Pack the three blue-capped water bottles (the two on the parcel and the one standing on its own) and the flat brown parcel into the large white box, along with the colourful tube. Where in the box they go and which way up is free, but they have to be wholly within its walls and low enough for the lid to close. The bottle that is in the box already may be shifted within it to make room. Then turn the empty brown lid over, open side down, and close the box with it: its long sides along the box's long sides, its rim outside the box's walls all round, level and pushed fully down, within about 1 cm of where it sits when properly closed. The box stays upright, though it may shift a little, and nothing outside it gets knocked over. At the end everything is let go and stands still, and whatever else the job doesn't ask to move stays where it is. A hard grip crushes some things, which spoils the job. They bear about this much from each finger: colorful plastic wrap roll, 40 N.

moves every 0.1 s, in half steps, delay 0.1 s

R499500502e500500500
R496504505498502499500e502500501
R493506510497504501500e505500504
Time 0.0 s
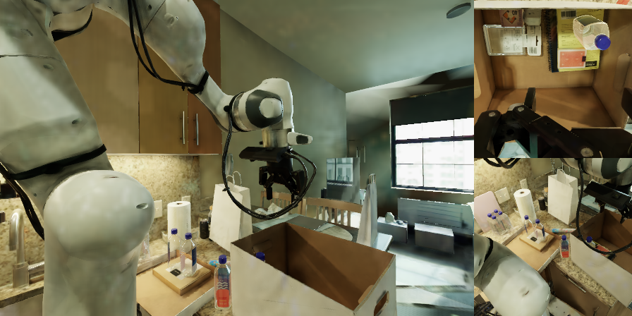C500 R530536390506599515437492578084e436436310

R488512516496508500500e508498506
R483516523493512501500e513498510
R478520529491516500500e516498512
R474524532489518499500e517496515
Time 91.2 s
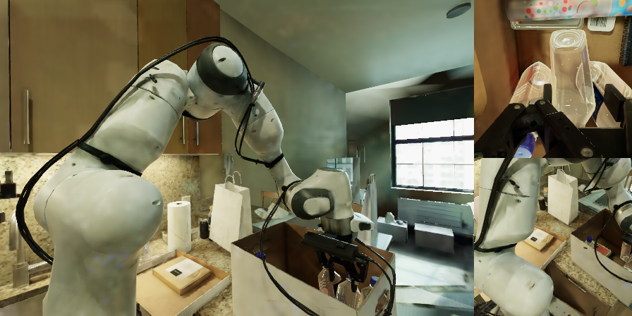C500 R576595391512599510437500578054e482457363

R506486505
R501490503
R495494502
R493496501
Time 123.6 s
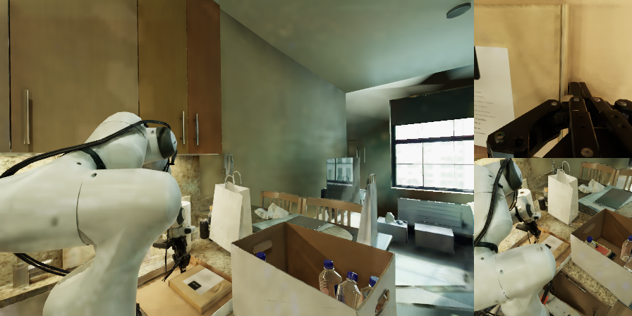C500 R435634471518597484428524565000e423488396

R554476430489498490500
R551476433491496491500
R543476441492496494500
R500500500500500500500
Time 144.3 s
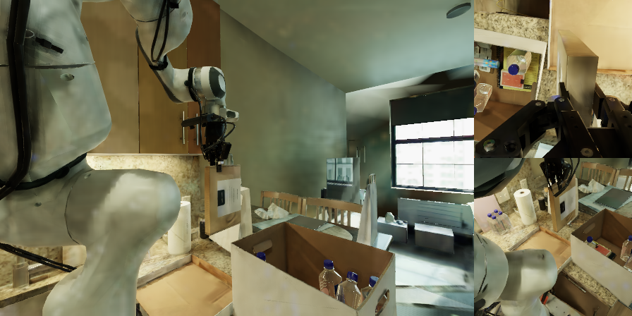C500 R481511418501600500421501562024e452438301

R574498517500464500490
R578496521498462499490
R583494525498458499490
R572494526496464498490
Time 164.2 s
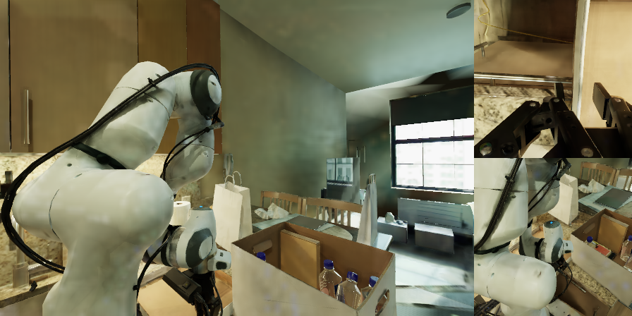C500 R471626395500600501426499568032e462458375

R503536508
R504536506
R504538506
R504532506
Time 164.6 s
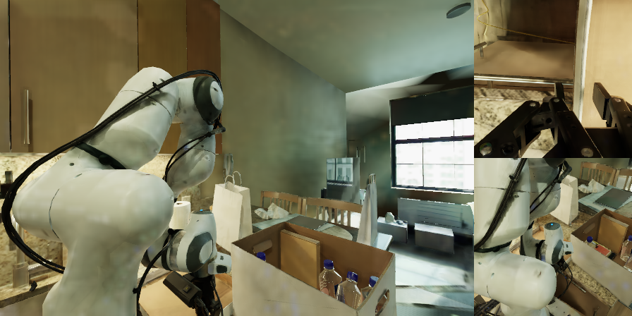C500 R471629395500600501426499568032e463461378

R504526506
R502520505497500501468
R502518505498500499468
R502516505498500499471
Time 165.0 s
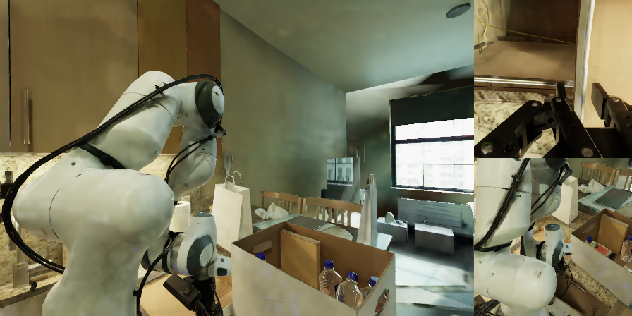C500 R471630395500600501426499568019e464462379

R503514503498500499481
R501512503498502499491
R501510503498502499494
R501510503497502501494
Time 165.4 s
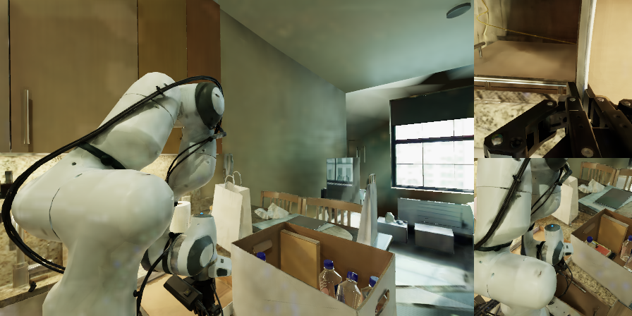C500 R471631395500600501426500568006e463462379

R501510503497502501494
R501510503
R501510503
R501510503
R501510503
R501510503
R501510503
R501510503
R501510503
R501510503
R501510503
R501510503
R501510503
R501510503
R501510503
R501510503
R501510503
R501510503
R497484507
R492460512
R488414516
R484368521
R484330519
R484352506
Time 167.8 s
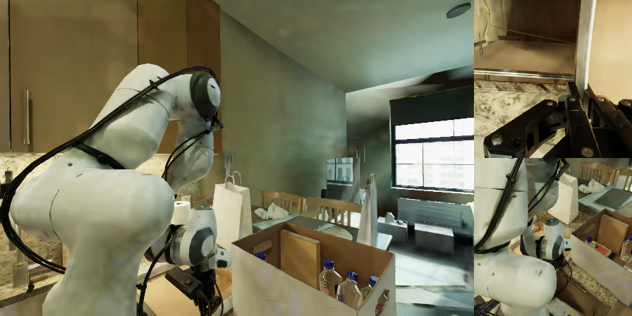C500 R471622400500600499426501568006e459454371

R485342493
R485338484
R487326485500504500494
R490360484
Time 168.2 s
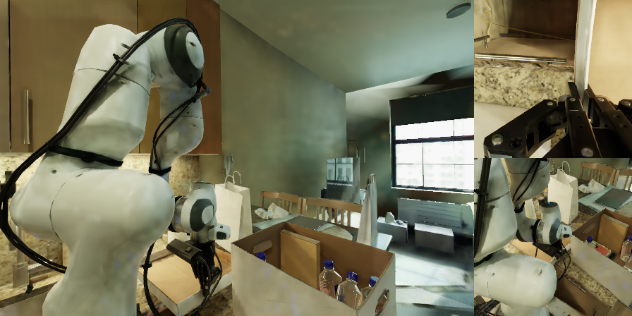C500 R470602403500600498427501568006e452441350

R493354486501502498494
R494352484496502494494
R498340495487504485494
R506328507480506477494
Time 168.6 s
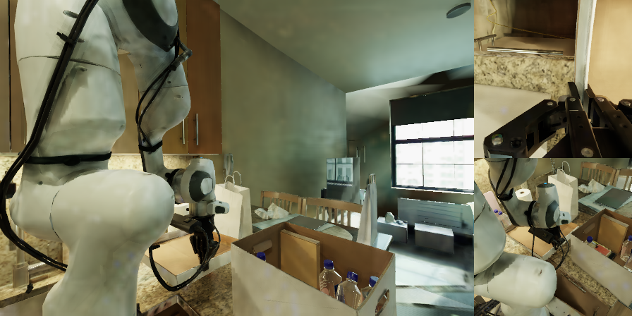C500 R469583404501600496428503569006e444436330

R517344515471506467494
R525366518466506460494
R528392520462506458494
R529410522460506457494
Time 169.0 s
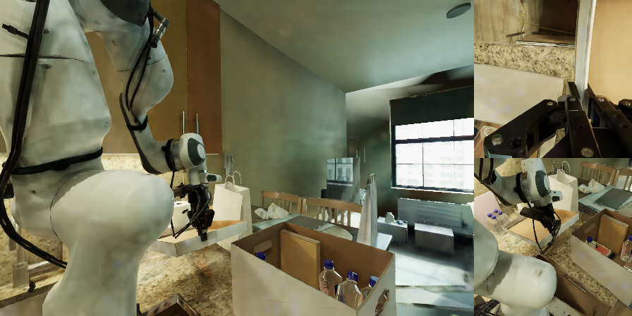C500 R469562407517597482431525568006e439435321

R532420526458508458494
R532426530457508460494
R534430531454508461494
R535434534454508461494
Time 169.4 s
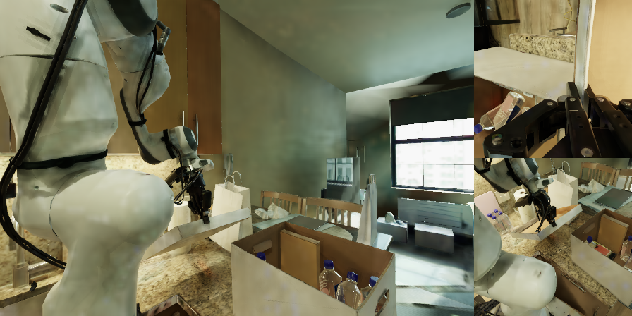C500 R472551410536586463441551562006e439436330

R536438532454508461494
R534440531456508462494
R533444529456508462494
R531444528455508464494
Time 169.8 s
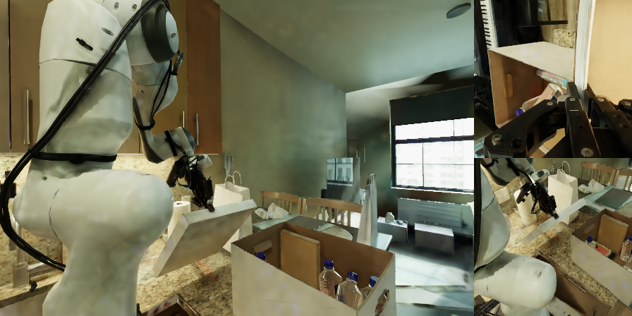C500 R477543413550568446455574550006e443439346

R531444528453508463494
R529444527453508463494
R536448512457508465494
R541452497459508465494
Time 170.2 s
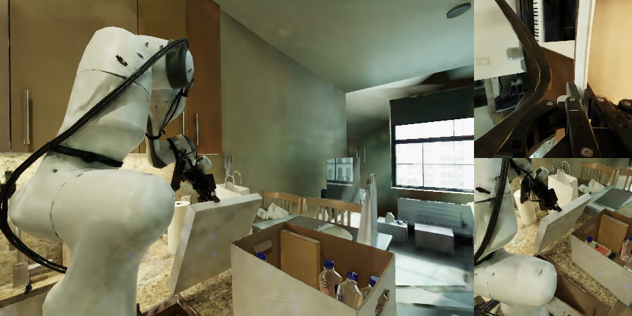C500 R481536416559544432471590533006e447445361

R541458482467506471494
R539462472472506478494
R534466469481504484494
R529466470485502489494
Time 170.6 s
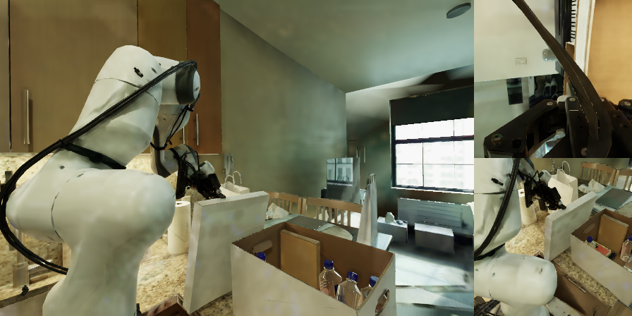C500 R487534413561527426483596521006e448450369

R524478472489502490494
R519488473490500493494
R514494474492500494494
R513498477494500495494
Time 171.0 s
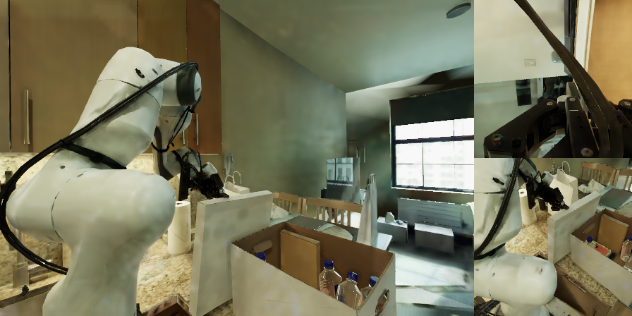C500 R489534411562523425486597518006e449450369

R509500480495500497494
R511504481
R510506483
R510504483
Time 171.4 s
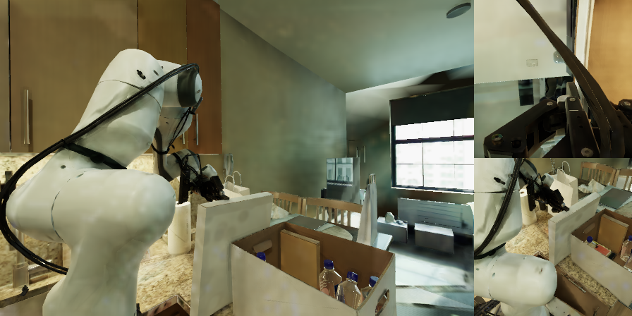C500 R489535411562522424487598517006e449451370

R509502484
R509502484
R508502484
R508502484
R508502484
R507502485
R506502487
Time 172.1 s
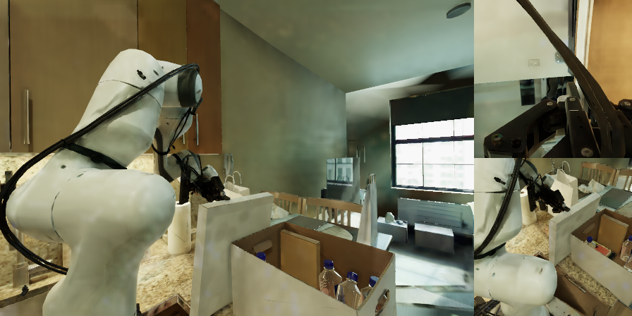C500 R490535410562521424487598516006e449451370

R505502489
R504502491
R503502493
R503500495
